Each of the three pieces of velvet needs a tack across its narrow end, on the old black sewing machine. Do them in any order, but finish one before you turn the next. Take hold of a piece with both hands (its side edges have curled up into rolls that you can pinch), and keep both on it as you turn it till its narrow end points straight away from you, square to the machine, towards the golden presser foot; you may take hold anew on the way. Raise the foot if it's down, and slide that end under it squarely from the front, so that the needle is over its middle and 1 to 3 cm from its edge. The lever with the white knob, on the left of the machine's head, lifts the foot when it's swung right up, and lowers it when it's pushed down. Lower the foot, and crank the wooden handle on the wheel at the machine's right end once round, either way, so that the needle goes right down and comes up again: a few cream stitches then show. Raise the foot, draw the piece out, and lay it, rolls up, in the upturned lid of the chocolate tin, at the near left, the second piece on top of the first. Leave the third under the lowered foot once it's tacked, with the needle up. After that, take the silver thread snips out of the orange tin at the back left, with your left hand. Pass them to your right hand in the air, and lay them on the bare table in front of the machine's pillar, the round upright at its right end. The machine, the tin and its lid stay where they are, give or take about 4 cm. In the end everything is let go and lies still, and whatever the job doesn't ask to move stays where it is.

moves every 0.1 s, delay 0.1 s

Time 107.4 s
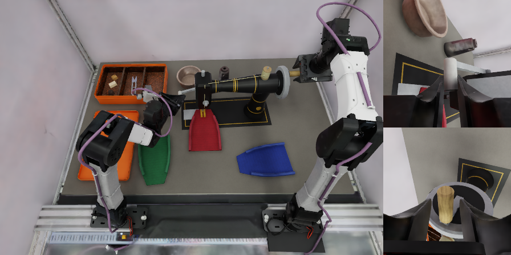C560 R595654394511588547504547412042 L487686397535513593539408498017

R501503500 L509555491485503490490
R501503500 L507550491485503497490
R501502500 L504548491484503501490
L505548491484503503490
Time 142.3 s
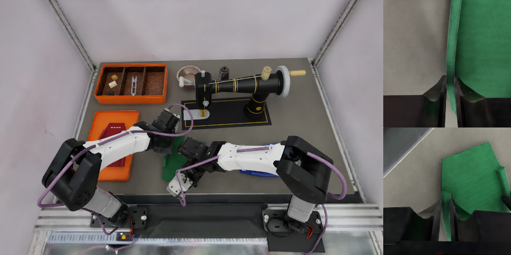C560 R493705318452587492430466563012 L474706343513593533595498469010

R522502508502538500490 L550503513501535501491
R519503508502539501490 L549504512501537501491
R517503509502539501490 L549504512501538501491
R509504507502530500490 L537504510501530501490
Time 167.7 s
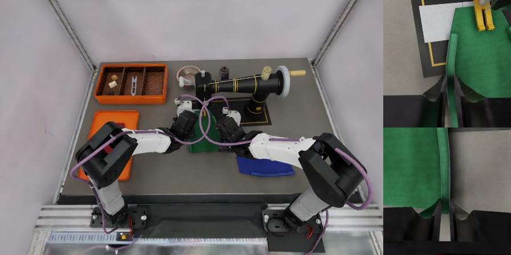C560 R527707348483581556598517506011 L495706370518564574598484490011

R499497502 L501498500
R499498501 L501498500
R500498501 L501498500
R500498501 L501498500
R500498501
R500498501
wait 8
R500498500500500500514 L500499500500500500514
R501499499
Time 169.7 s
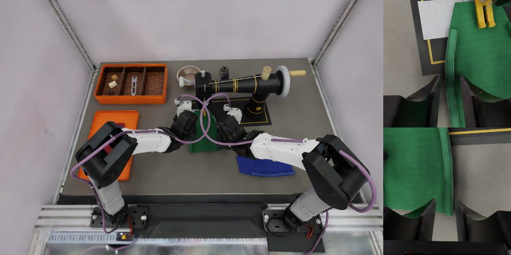C560 R527703351482577561598519504029 L494707369518567572598483491028

R523477484489512501505 L495452491504496506507
R532476490487519504500 L494441495509495507505
R543476495485524506506 L492439497511494510509
R550477497483526506500 L488441497511492512506
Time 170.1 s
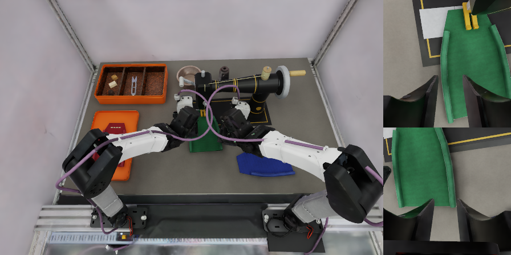C560 R530691352484575564596527492034 L496693366518565574598484491036

R550475495482526507505 L484441509512492513510
R546472493482524508500 L480440521513492514507
R544471493481524510505 L476445530513492513509
R543472492481523511500 L476451533513493513506
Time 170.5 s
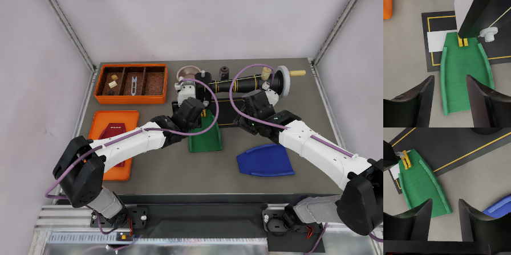C560 R545676359496575566585538463039 L496675368512557581599489494047

R542474493480524512506 L474458534512493513508
R541476494480525514500 L476462533511493513505
R541478497479527516507 L481472537509494512500
R541484500478530518500 L484483542508495510500
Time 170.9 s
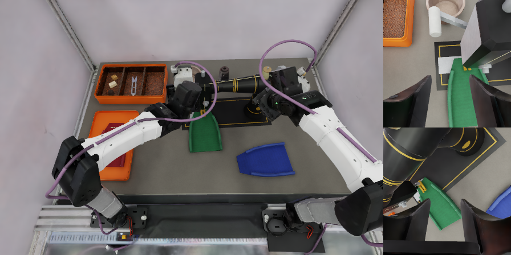C560 R560658365504576565564548440045 L493660378505547588600493498055

R541492505476531519507 L486502543504497509500
R540496508476532521500 L488513542503498507500
R541498516477525518505 L493513537503499505488
R542500521479518516500 L497509533503500504488
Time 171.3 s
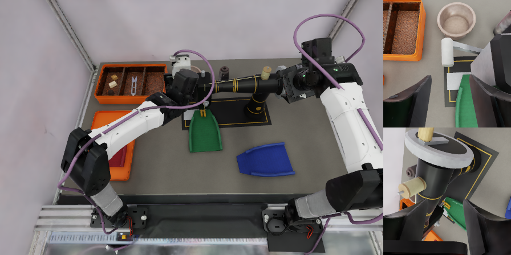C560 R577645375513579559530554421053 L488661389499546589600499502054

R538506530482513513500 L499504525504500503486
R533512534485510512500 L499500520504500502494
R514520518486505510500 L499499514504500502500
R499526499485500509500 L499498512503500502500
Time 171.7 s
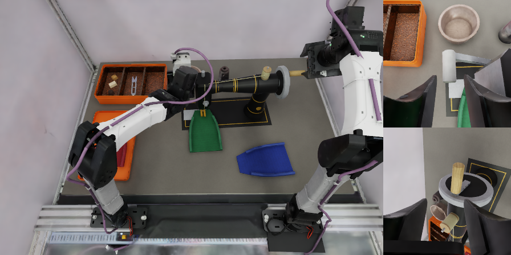C560 R596637391518580556508556418054 L488664394498546589600500502039

R488529483484497508500 L500498511503500502500
R485523482486496508500 L499498510503500502500
R486521485488496507500 L499499509503500503500
R487520486488496507500 L498500508503499503500
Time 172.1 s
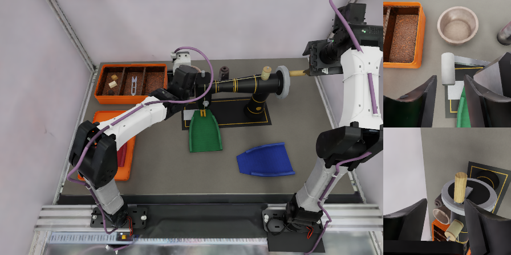C560 R597639392518583553505553415054 L488663395499546589600499502039

R489520488489496506500 L498500507502499503500
R491518490491497504500 L498499505
R494513492493498502500 L497497504
R497508494496499501500 L497496502
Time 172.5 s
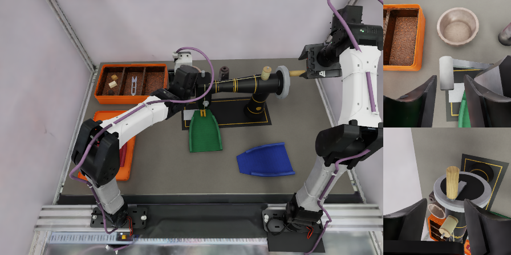C560 R594642390512587548504548412054 L489664396499545589600501501039

R499506496497499500500 L497497501
R500504498
R500504499
R501503500
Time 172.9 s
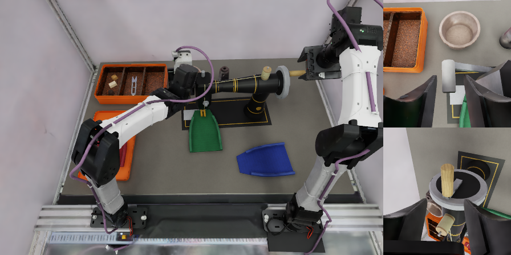C560 R594643389510588546504546411054 L488663397497544590600502502039

R501502501
hold
hold
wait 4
R501498501
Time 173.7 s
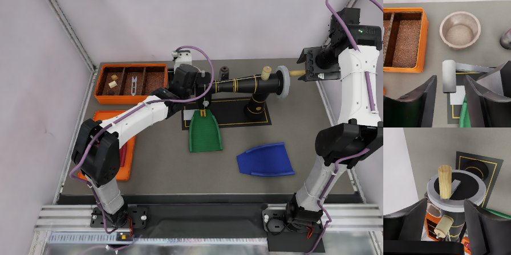C560 R594644389510589545504545411054 L488663397497543590600502503039

R501498500
R501498501
R501498501
R501504503 L500501500500501500468
R502511506 L500501500500501500468
R503517509501501500493 L500501500500501500478
R503519511501501500493 L502501500500501499491
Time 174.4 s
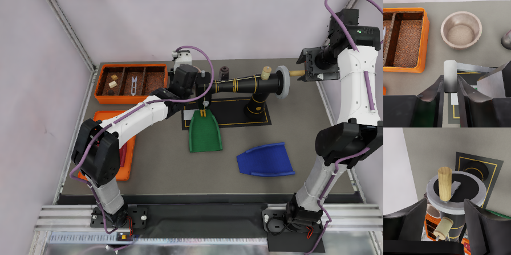C560 R594646389510589544504544410054 L488663397496543590600502503017

R504514512503501499490 L495525494496500481491
R504512513504501499495 L488549488491499464491
R505512512503501499494 L484566484489498455490
R505511511 L482580480486497455490
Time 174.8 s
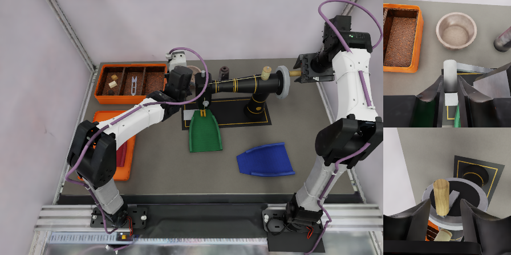C560 R594652392510590543504543410044 L487665397505542591599485502017

R504505508 L485586478484496459490
R504505505 L488593475482496462490
R504504503 L492593476482497463490
R503504502 L496593476481497463490
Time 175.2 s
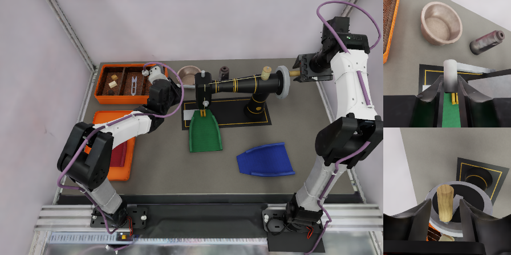C560 R594653394510588545505545411041 L484675397523535591582442501017

R503505501 L501593477481497463490
R503505500 L505593478481497463490
R503503500 L509590479481498466490
R502499500 L511587480481498469490
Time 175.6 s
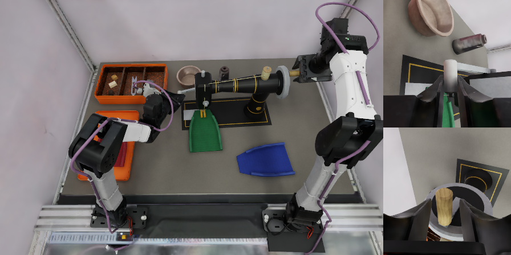C560 R595655394511589545505545411041 L486685397536521591550413501017

R502497500 L510580481481499476490
R500497500 L508575481481499483490
R500498500 L503569481480499493490
R500498500 L500567480478500500490
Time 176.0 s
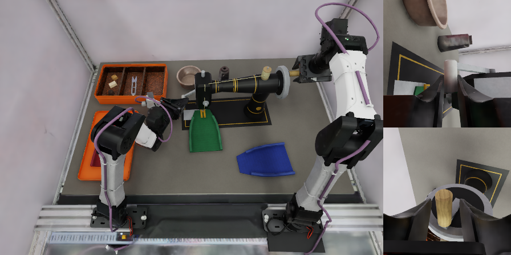C560 R595655394511589545505545411041 L490691397541507591520402498017

R500498500 L498568481477500504490
R500498500 L498568481476501507490
R500498500 L498568481477501507490
R500498500 L498568481477501508490
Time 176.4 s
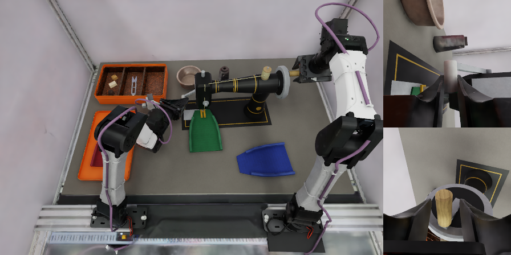C560 R595655394511589545505545411041 L490691397541504591515401498017

R500498500 L498568481477501508490
R500498500 L497568481477501508490
R500498500 L497568481476501508490
R500498500 L497568481476501508490
R500498500 L498568481477501509490
R500498500 L498568481477501509490
R500498500 L497569481477501509490
R500498500 L497568481476501509490
L497568481476501509490
L497569481476501509490
R500498500 L498568481477501509490
L497568481476501509490
L497568481476501509490
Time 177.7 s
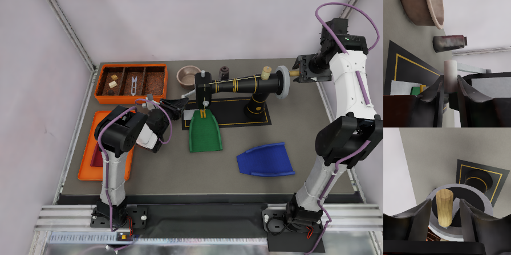C560 R595655394511588545505545411041 L490691397541504591514401498017

R500500499500500500468 L496533492487498517490
R500500499500500500468 L495498503498496526490
R500503490498499500478 L495499502497497525522
R501507481496499500491 L495503502498497522522
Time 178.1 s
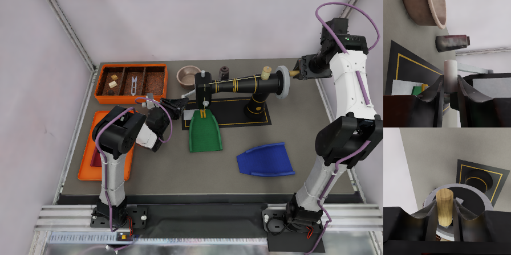C560 R595655394511588545505545411020 L490691397540509591522402500017

R502514471495499500491 L496502501500498514520
R502520461494499500490 L499503500500499508500
R503531460495499500490 L500497500501499505500
R502540465496499501490 L501493500502500503500
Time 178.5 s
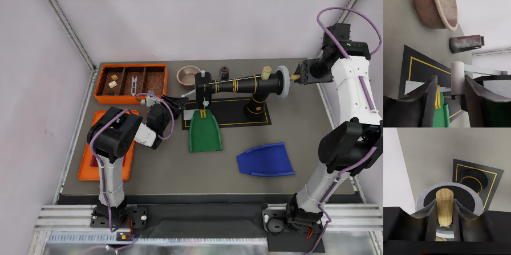C560 R595656388511588545505545411020 L488694397537517591535406503038

R501553471493499501490 L502492500
R500561473489499501490 L502492500
R499562489489499501490 L502493500
R498564500488499501490 L503494500
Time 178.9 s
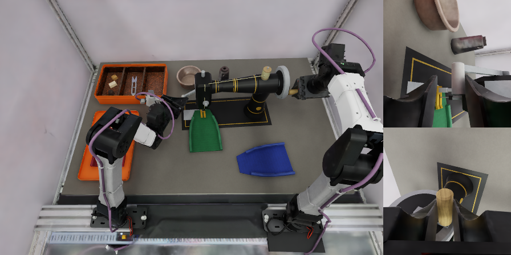C560 R595668383511589544505544410020 L488693397536517592537407503038

R497551520492499501490 L502495500
R496544539496500501490 L502497500
R495518554503501501490 L501497500
R496495566509502501490 L501498500
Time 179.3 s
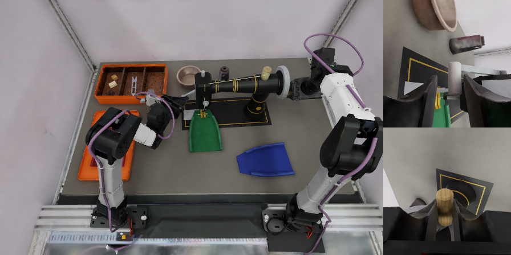C560 R595677390510590542505542409020 L488692397536516592537407502038

R497469560511502501490
R498449550512502500490 L501498500
R500451517503501500490 L501498500
R502464492495501499490
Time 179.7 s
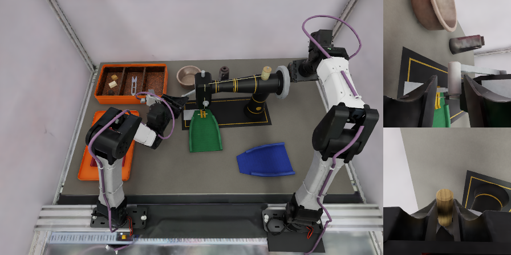C560 R594667406510586550505550413020 L489692397536516592537407502038

R503476479493501499490
R504479471493501499490
R504485466495501499490
R503486459496501500490
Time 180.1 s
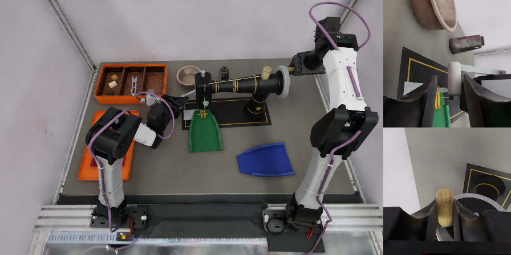C560 R594659403510588547505547412020 L489692397536516592537407502038

R503488458
R503495460496500500490
R502502474496500500490
R501503486
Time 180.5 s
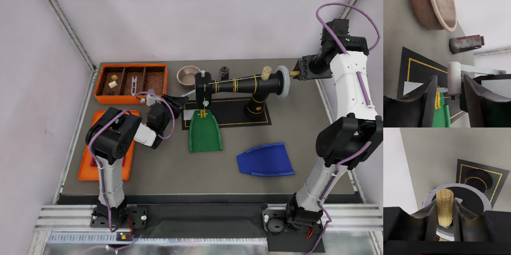C560 R595655393511588546505545411020 L489692397536516592537407502038

R500502493499500500525
R500500495500500500525
R499492491500500500522
R498485486
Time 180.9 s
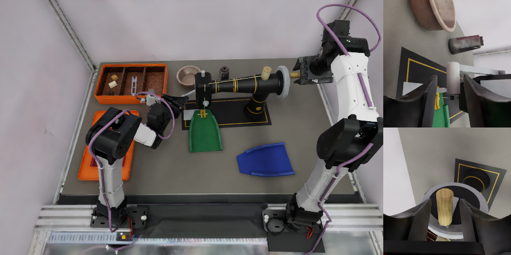C560 R595654392511588546505545411043 L489692397536516592537407501038

R497475481
R496465476
R496464477
R496471477
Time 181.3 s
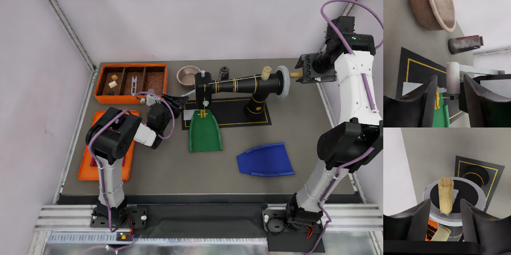C560 R594648390511588547505546412044 L489692397537516592537407501038

R497485481
R498496486496501501500
R499501490497501501500
R499501493
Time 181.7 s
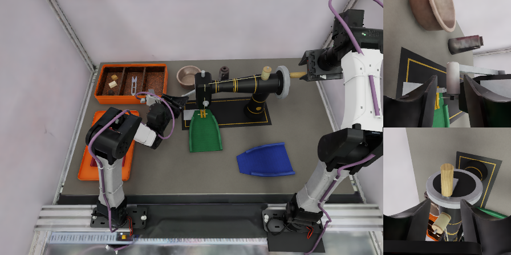C560 R594642386511588547505547412044 L489692397537516592537407501038

R499500495
R498500495
R499500495
R499500496
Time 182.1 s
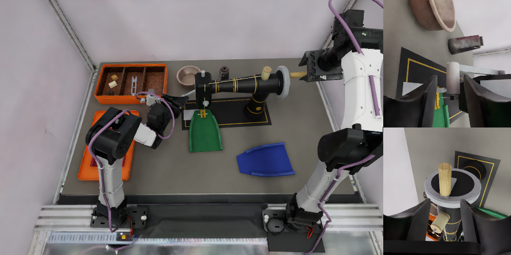C560 R594642386511588546505546411044 L489692397537516592537407501038

R500501497
R500503499
R500505500
R500505500
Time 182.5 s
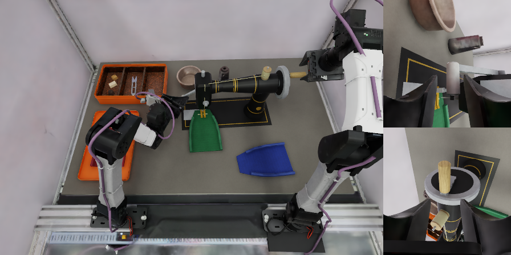C560 R594641385511588547505546412044 L489692397537516592537407501038

R500504501
R500502501
hold
hold
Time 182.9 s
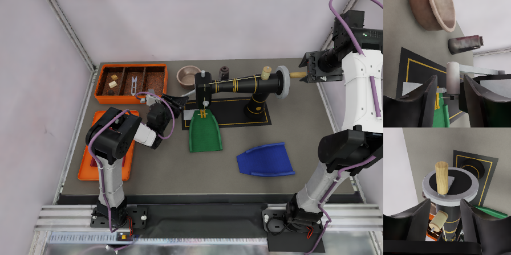C560 R594642384511588546504545411044 L489692397537516592537407501038

R498505494498491497500 L500499500500500500469
R495510486497482495500 L500497500500500500469
R491517475495467492500 L500497500500500500477
R486517467496455490500 L499500500499500500491
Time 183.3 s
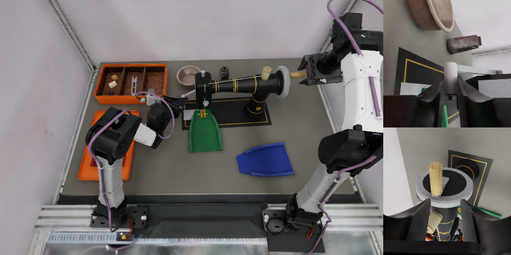C560 R593646382510590542511541409044 L489691397537515592536407501017

R484514465499446489500 L495461509508496516491
R484514465501442489500 L492422518517492532491
R484516466503439490496 L489400519520490539490
R484518467504438491500 L487379521525490539490
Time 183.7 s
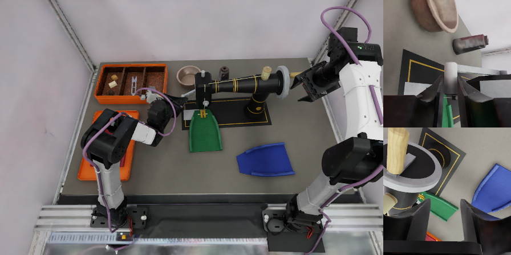C560 R589652369499593537552532421044 L488690397532523592551414503017

R484519467506438491495 L492367522528491534490
R483519468508437492500 L497356522531491530490
R483518468511437493500 L502358521530492528490
R482518469513437495500 L506360519529493527490
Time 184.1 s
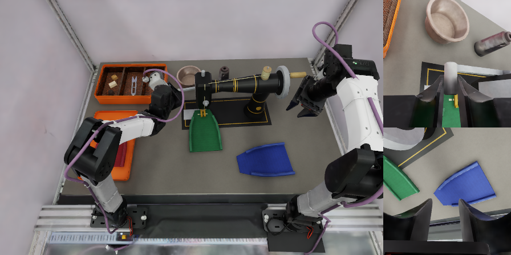C560 R586660355488594531587525458039 L484680398518536592585447505017

R480519470514436496500 L511364516527494526490
R479519471515436497500 L515367514526494525490
R479520471517436498495 L517374513525494522490
R479521471519437499495 L518383512524493519490
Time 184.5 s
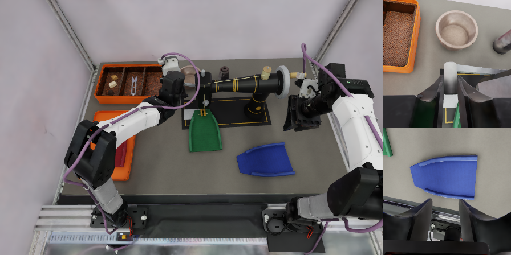C560 R582667343476593527597521512038 L485667398503540591599486502017

R479520470521438500495 L515397512523493514490
R478520471522438501500 L513405511522493510490
R477519471523438502500 L511409512524495502490
R476521471524439503500 L511410512525496497490
